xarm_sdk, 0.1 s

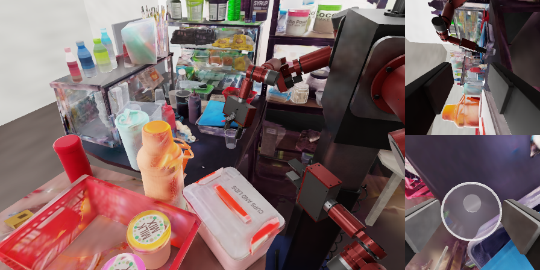R 419 -117 82, 19 21 -96, 74 -67 0, 70. L 182 162 157, 60 -80 1, -3 -4 -100, 43. Camera 307 770 675, 22 -79 -57, -96 -26 -1
right.set_servo_cartesian([418.6, -117.1, 81.8, 179.9, -16.2, 47.9])
right.set_gripper_position(765)
left.set_servo_cartesian([182.2, 162.0, 157.0, -89.5, -2.7, -143.0])
left.set_gripper_position(465)

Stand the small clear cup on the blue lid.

right.set_servo_cartesian([419.3, -116.5, 79.4, 179.9, -16.2, 48.4])
right.set_gripper_position(712)
left.set_servo_cartesian([182.3, 162.0, 156.9, -89.5, -2.6, -143.0])
left.set_gripper_position(455)
